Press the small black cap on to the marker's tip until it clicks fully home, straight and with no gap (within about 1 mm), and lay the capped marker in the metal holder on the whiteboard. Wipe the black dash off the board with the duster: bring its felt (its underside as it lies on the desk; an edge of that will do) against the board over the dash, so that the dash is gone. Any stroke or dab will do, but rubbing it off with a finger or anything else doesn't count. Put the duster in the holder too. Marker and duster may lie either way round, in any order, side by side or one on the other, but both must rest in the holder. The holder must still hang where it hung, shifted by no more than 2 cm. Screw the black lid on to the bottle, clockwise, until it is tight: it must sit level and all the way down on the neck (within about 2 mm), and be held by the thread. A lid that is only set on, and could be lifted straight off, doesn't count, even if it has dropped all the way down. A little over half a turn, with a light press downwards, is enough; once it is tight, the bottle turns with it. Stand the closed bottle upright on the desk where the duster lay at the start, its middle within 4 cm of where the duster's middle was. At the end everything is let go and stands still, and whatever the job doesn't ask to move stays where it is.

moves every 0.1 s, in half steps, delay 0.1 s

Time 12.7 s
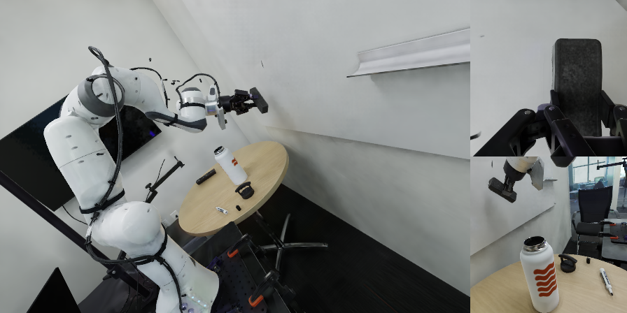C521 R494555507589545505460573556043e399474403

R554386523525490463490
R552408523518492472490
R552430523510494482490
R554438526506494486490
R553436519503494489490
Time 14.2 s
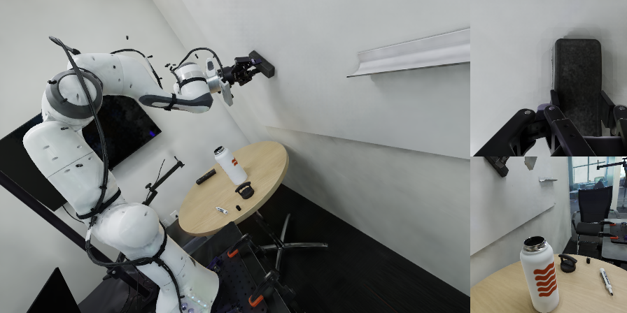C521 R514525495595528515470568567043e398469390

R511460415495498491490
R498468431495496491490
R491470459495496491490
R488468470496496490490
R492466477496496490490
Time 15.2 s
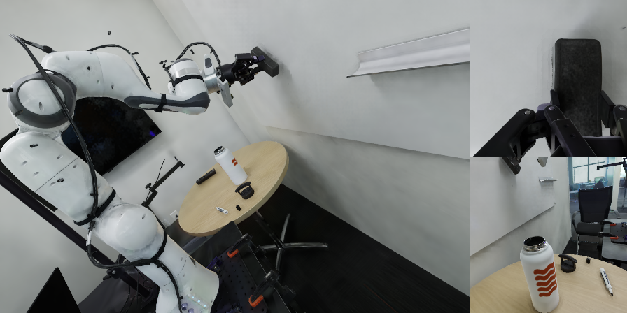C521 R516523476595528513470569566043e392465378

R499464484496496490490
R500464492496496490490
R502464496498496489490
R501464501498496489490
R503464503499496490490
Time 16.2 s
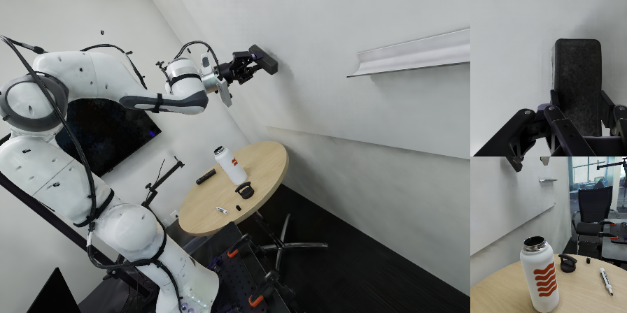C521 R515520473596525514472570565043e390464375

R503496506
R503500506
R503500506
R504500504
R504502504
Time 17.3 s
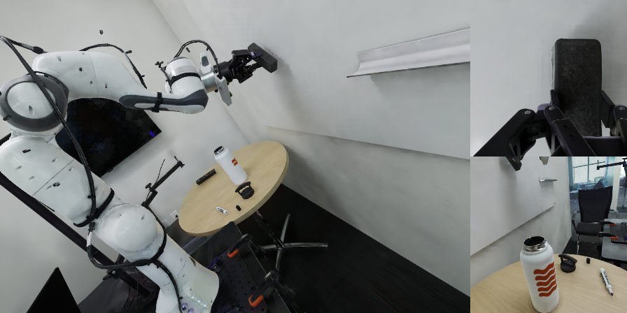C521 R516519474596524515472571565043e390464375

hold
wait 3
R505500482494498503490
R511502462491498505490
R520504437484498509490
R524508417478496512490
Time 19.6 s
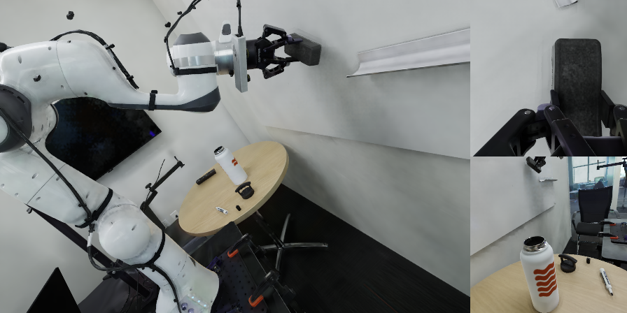C521 R537523421588548502454583530043e388463363

R510508414484488518490
R511508415485486517490
R513508417485486517490
R515508417485486517490
R517510418487486515490
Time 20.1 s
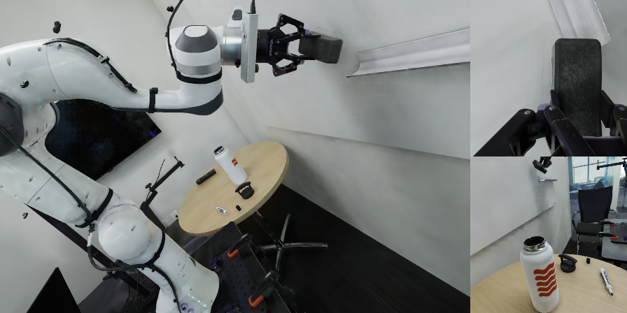C521 R543525403582557499444581517043e389464360

R519510424487486515490
R522510427485484514490
R525510427485484514490
R529508426485486514490
R535506423485486514490
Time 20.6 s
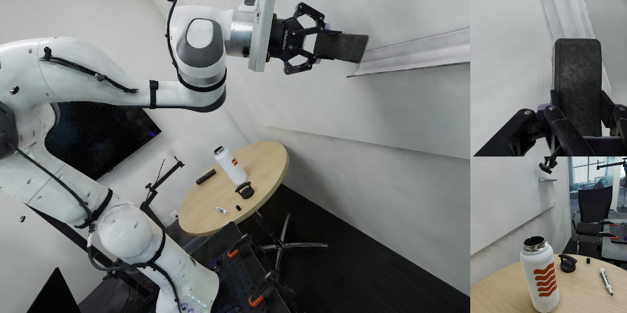C521 R547527385577564497436577505043e390464358

R538504423485486514490
R539504422484486515490
R539504422484486515490
R541504423484486515490
R542502422484486512490
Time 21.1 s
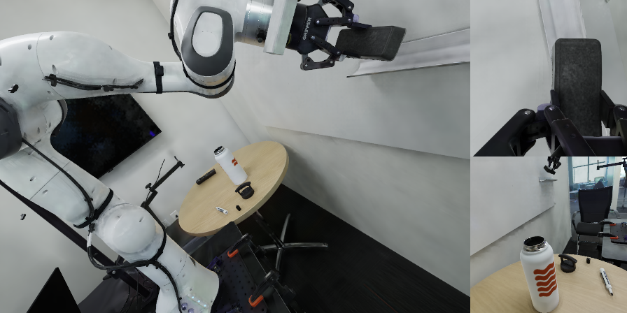C521 R553529369570571495429570493043e395465359

R548504425484486512490
R552506427484488512490
R559512431483488514490
R567514434481486512490
R570516440481486512490
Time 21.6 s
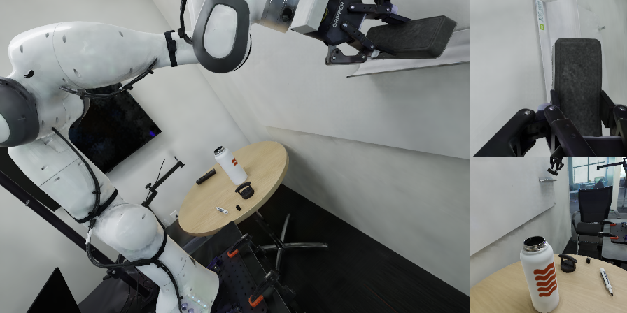C521 R559532354563577494423562482043e403466366

R567516443481488512490
R552508462486490508490
R546504470488490508490
R540500479491488508490
R533494485494488505490
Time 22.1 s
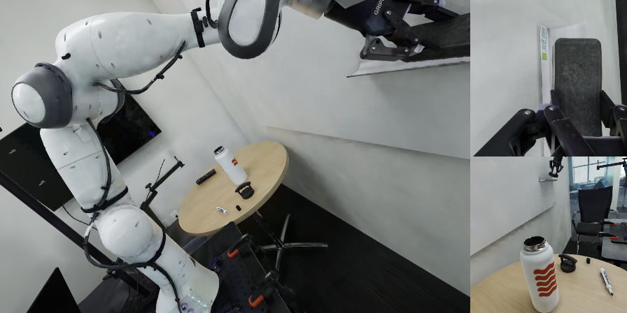C521 R567537345557581488420552471043e416471376

R526492492497492503490
R521496502500494500490
R518500508503494497490
R518502510504494496490
R515502508504496496490
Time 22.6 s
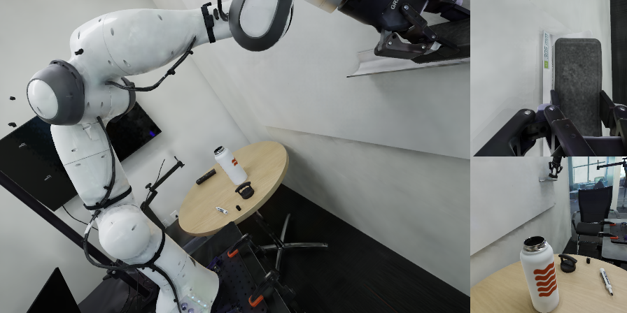C521 R570539343554583487418548468043e420474378

R517500506503496494490
R517500506503496494490
R518500508503496494490
R517496506503496494490
R515494505503496494490
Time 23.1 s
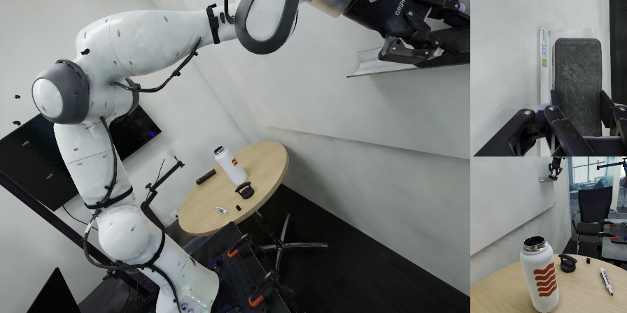C521 R571542343553584487418547468043e422475378

R514494506503496494490
R512494507503496494490
R512494507503496494490
R512494507503496494490
R511496506503496494490
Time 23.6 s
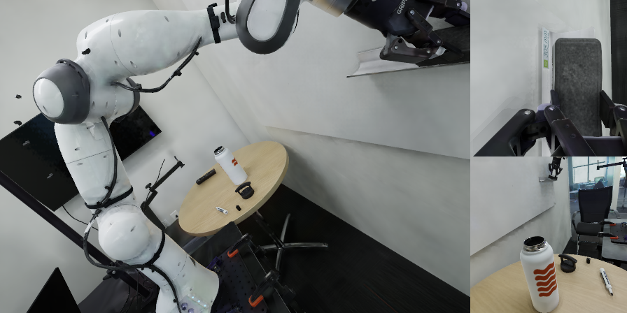C521 R572542343554583488418548467043e422475378

R508496506
R506494500
R502492496
R499492496
R497494497
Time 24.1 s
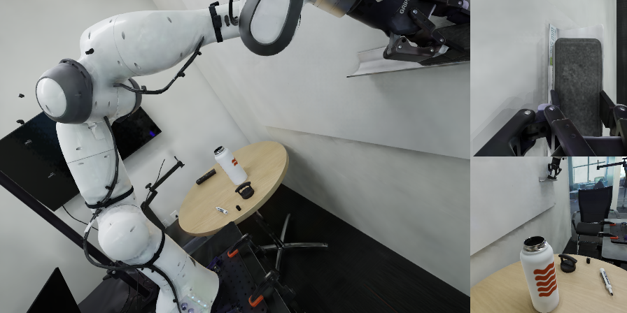C521 R573542344556582489420550467043e423476379

R497496500
R497498503
R497498503
R497498503
R496500501
R496500501
R496500501
R496500501
R496500501
R496500501
R496500501500500500514
R496500501500500500514
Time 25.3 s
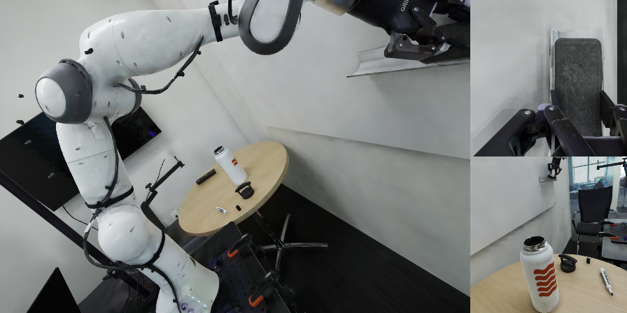C521 R574541344556582489420550467043e423476378

R496500501500500500514
R496502501500500500509
R496502501
R497504503
R497502503
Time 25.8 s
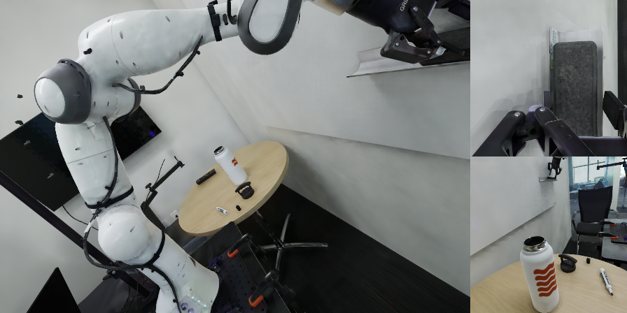C521 R573541344556582489420550467057e423475378

hold
hold
hold
hold
R483484497
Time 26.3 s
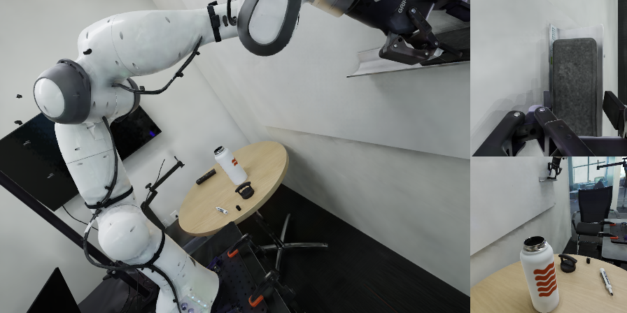C521 R573541345556582490420550467057e422475378

R468466498
R445450502
R428442508501500501500
R414454523501498504500
R406470534501494507500
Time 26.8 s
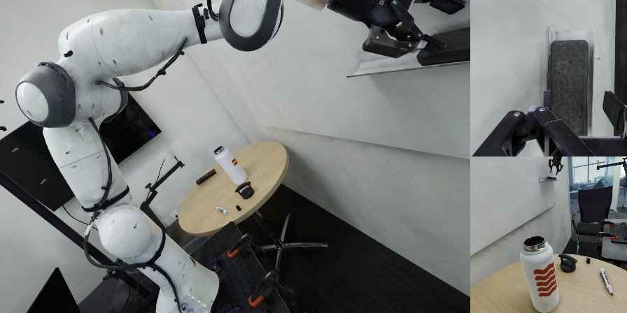C521 R567534345557581487421549464057e415471375

R402490545501492510495
R402500551501490513495
R404506552501490513494
R408506551500490511500
R412508550500490511500
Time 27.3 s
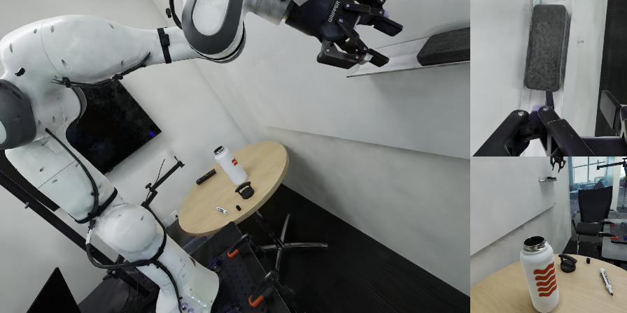C521 R552533354553584488422544456051e400465363

R415508547500490511500
R418512544498492510500
R422516540497494511500
R425524537495494510500
R428528535494496511500
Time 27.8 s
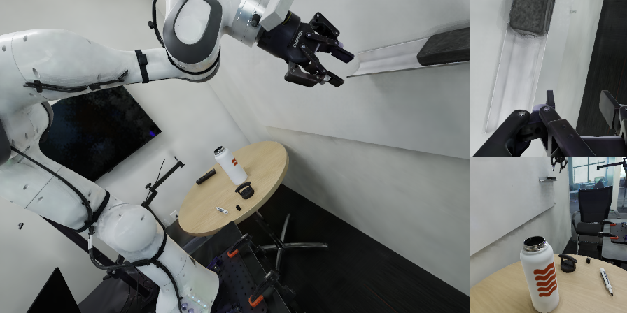C521 R538536367549587492425538446051e389465352

R433534530494496511500
R435536530494496511500
R438538528494496511500
R438540528493496510500
R441542528493498510500
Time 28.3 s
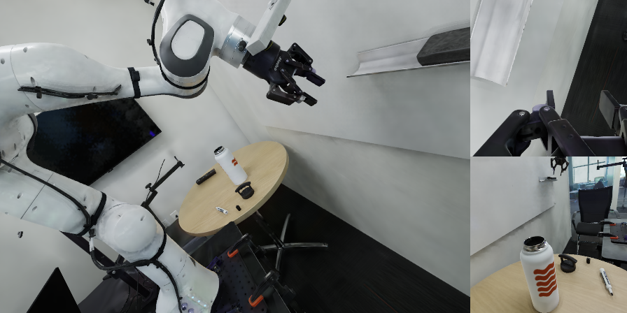C521 R525543380545589494429532437051e384465348

R441542528493498510500
R443542526494498511500
R444542528494498511500
R445540527494498511500
R445540529493496510500
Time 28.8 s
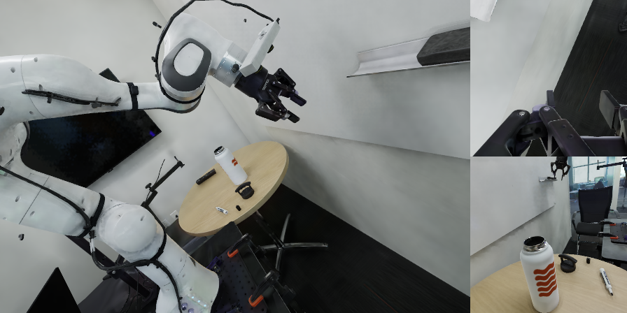C521 R514552391541591495434526429051e381465347

R447540531491496511500
R447542534491496511500
R449542534494498511500
R451542532494498511500
R451540532494498511500
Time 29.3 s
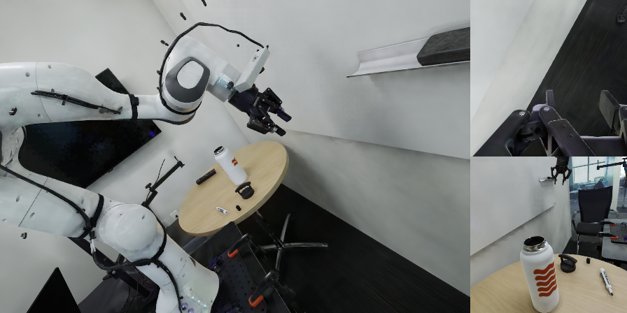C521 R502560403537593496441520422051e380465347

R452540534494498511500
R452540537494498511500
R451542538494498511500
R452544540494498511500
R453546541495498513500
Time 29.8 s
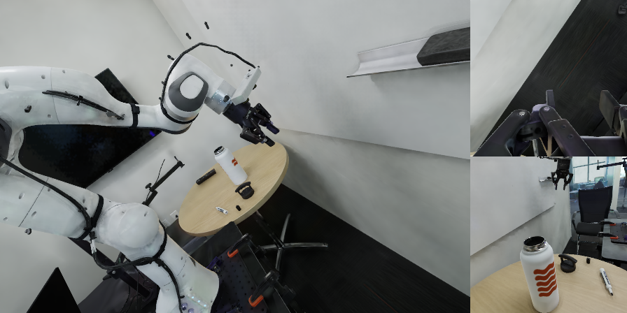C521 R490568414533594496449514415051e381465348

R458546543495498513500
R460548545497498511500
R462550550497498511500
R462552553498498513500
R463554554498498513500
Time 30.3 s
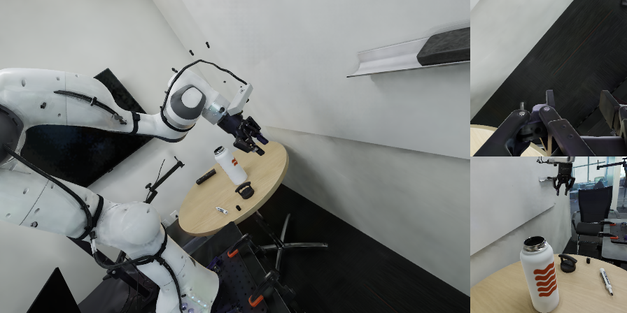C521 R478576425529596496458509410051e383465350

R466554554498498513500
R466554554495498513500
R467554556495498513500
R467554558497496511500
R467554558497496511500
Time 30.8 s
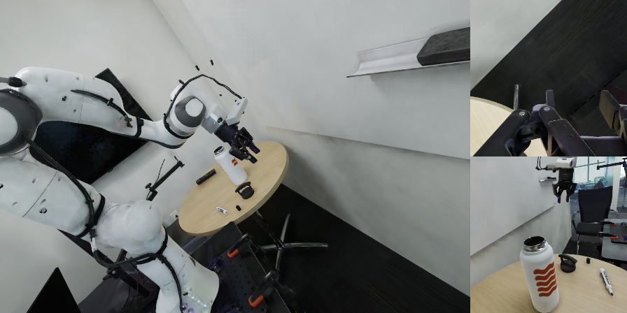C521 R467584436524597497466506406051e386464357

R468554557497494511500
R468554557495494513500
R470554558495494513500
R471554560497494511500
R472554564497494511500
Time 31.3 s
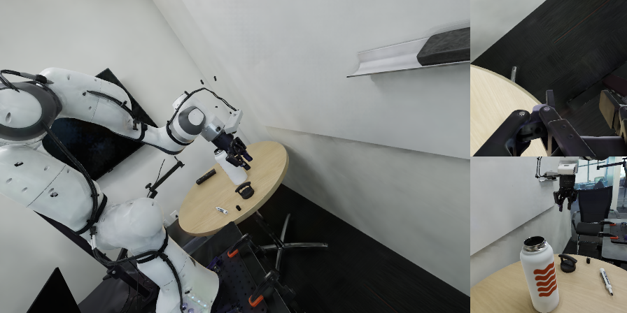C521 R455593447518598498475503403051e389463366

R475554567495492510500
R477554569495492510500
R478556570495492510500
R477558571495492510500
R477558571495492510500
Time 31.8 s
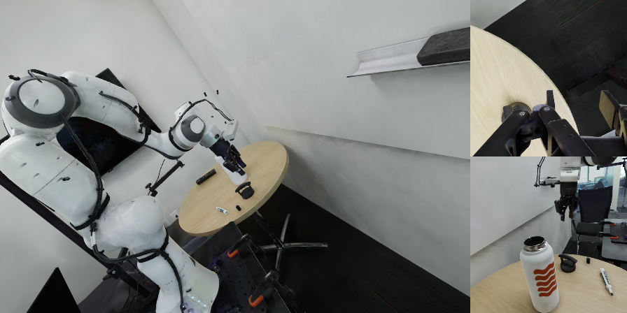C521 R444601458514599500485502401051e390464377

R475560573495492510500
R475560573495492510500
R474560574497492511500
R474562574497492511500
R474562574498494510500
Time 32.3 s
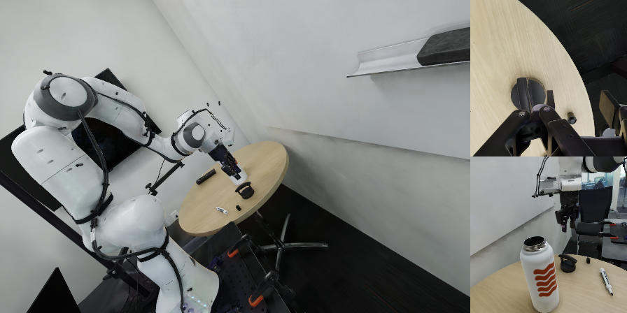C521 R433609470509600500496500400051e390467389

R479560569497494508500
R488552558498498507500
R496548551498498507500
R500542544498498507500
R502538540498500507500
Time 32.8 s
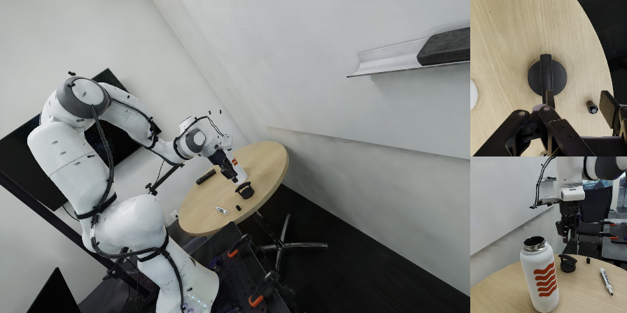C521 R425615479505600501504500400051e390471398

R503536535498500507500
R510530529497504506500
R513530523497504506500
R513528523497504506500
R512530522498502507500
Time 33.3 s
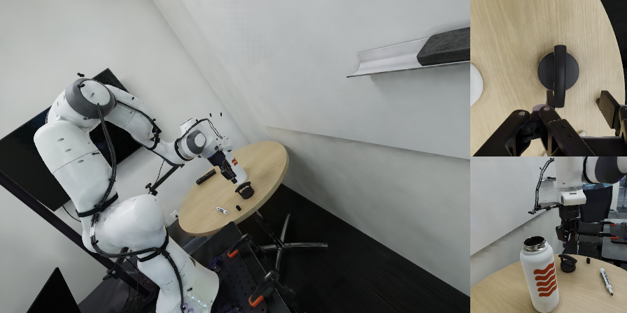C521 R422618483504600501509500400051e391473402

R511530523497502508500
R511530523497502508500
R515528519498504507500
R518526516497506506500
R519524512497508506500
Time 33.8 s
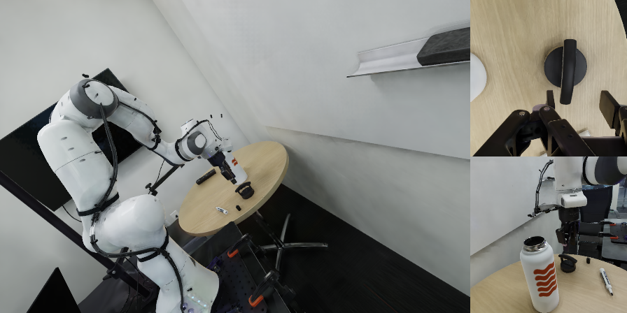C521 R420619485502600501512501401051e391474404

R521522511497508506500
R522522509497508506500
R521520508497508506500
R520520506497506506500
R513514505497504503500
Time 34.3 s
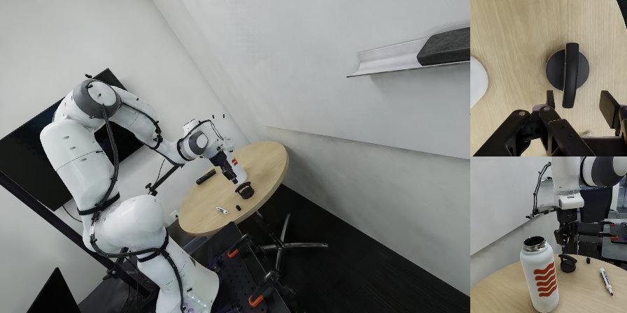C521 R422621486501600501511501401051e392475406

R503508503
hold
R493496498
R494494497
R499494496
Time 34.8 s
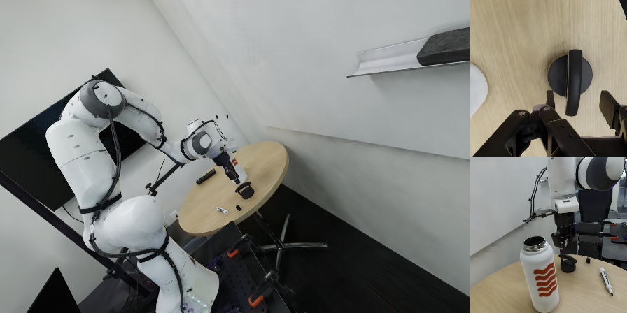C521 R423623487500600500510500400051e393476408

R499494496
R499494496
R499494496
R499494496
R499494496
R500512494
R500530494
R500532494
R500542497
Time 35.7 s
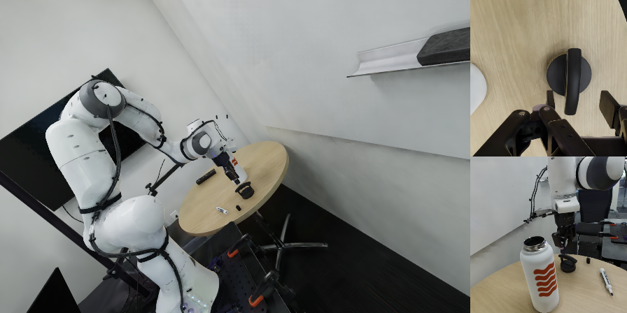C521 R423623486500600499510499400051e393476408

R503548503
R504552504
R504550507
R503542509
R504538510
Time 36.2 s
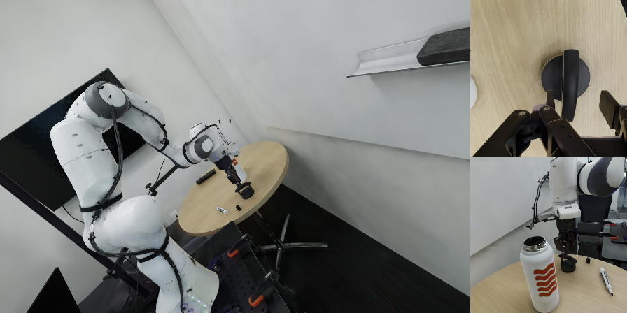C521 R423628485500600498509498400051e394478411

R505536511
R505536511
R505534511
R505534511
R507530513
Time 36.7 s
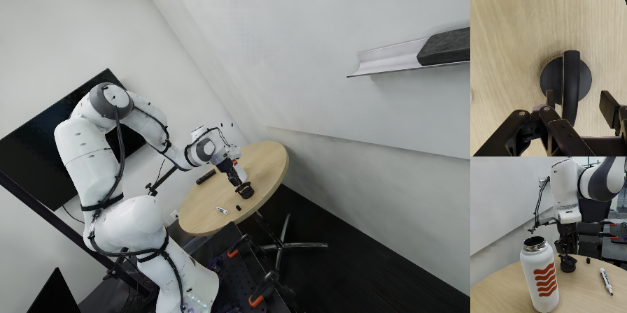C521 R422631485500600498509498400051e394480413

R505526514
R505522514
R505518514
R507518516503502500460
R507518516503502500460
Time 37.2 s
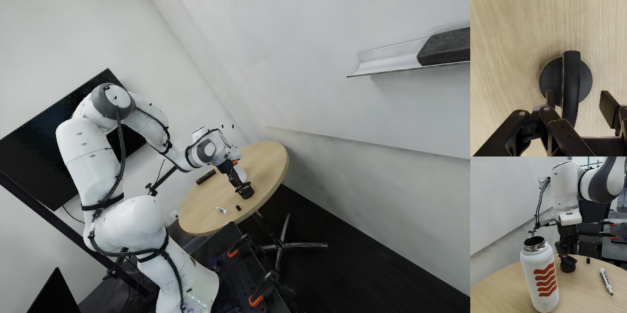C521 R422632484500600498509498400049e394480414

R507518513503500500460
R505514509503500500462
R501508504501500501472
R501502501500500500482
R500502500500498500483
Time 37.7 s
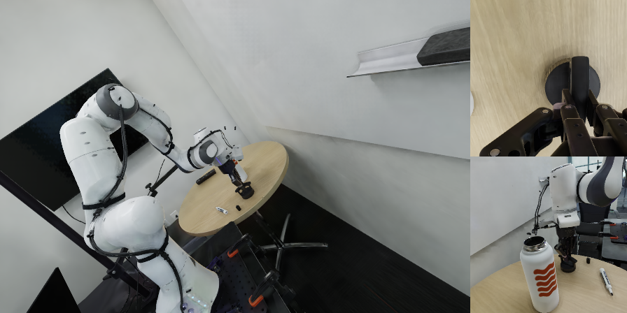C521 R423634486500600500508500400017e396482415

R500502500500498500483
hold
hold
hold
hold
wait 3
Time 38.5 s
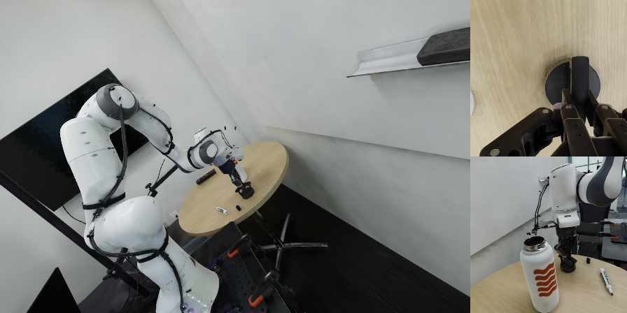C521 R423634486500600500509500400017e395482415

hold
R499474501500498500490
R499444501500496500490
R495404513500494500490
R492368518500492500490
R491340520497490500490
R490326518497488500490
R493326512497488497490
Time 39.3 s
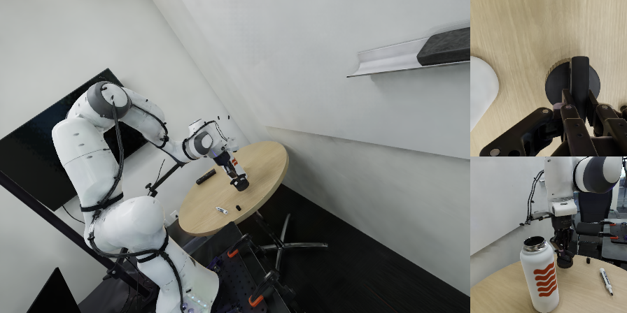C521 R422621493499600501513502401017e394478410

R495332510496488496490
R496338507496488496490
R498342507496488496490
R500346508495488494490
R501350510495488494490
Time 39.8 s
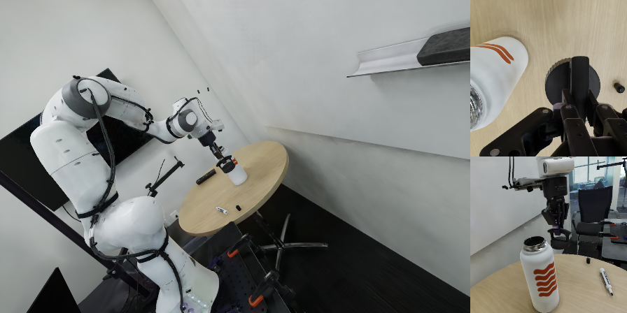C521 R419595500498600502520503402017e390471399

R499366517495488494490
R499380523495488494490
R500404533495490494490
R500422541493490493490
R498448554493490493490
